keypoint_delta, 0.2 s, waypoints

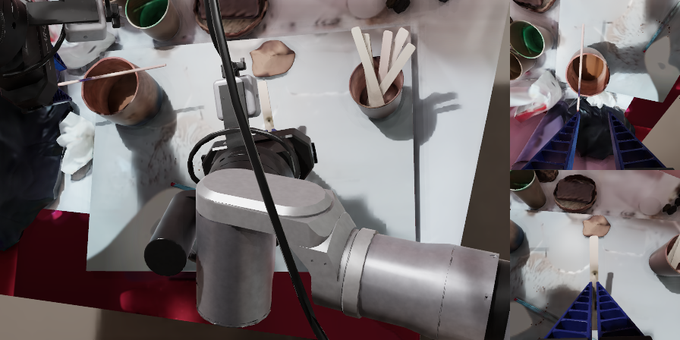R -178 778 192, -11 80 59, 99 3 13, 8. L -415 696 252, 0 100 0, 22 0 -98, 40. Camera 859, -24 95 18, 97 25 0

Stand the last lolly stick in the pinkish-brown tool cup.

R518495496516487520501487516 L500500500501500495500500504
